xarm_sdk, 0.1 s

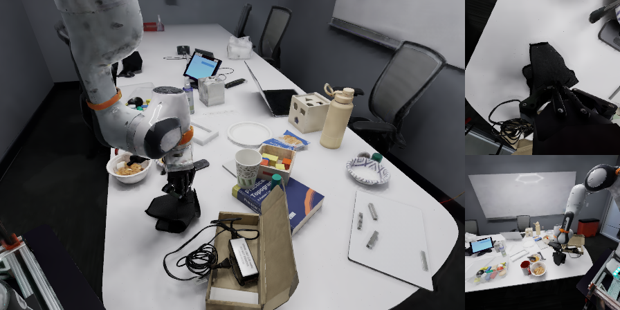R 446 136 63, 0 0 -100, 98 21 0, 9. Camera 125 -336 634, 61 53 -59, 67 -74 3
arm.set_servo_cartesian([445.8, 135.6, 63.3, 180.0, 0.3, 101.9])
arm.set_gripper_position(90)

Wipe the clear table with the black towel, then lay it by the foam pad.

arm.set_servo_cartesian([446.8, 138.3, 63.0, 180.1, 0.2, 102.0])
arm.set_gripper_position(0)
